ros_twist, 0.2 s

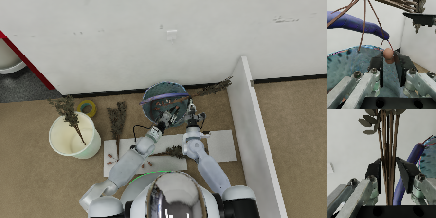R 569 -153 378, 99 -4 -15, -14 14 -98, 22. L 542 -84 320, 75 -64 -19, -65 -76 -1, 16. Camera 22 17 1636, 37 -2 -93, -9 -100 -2

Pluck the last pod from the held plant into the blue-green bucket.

right_twist: {linear: {x: 0.000, y: 0.000, z: 0.000}, angular: {x: 0.00, y: 0.00, z: 0.00}}
right_gripper: {position: 0.000}
left_twist: {linear: {x: -0.005, y: 0.249, z: 0.043}, angular: {x: 0.01, y: 0.00, z: 0.02}}
left_gripper: {position: 0.000}
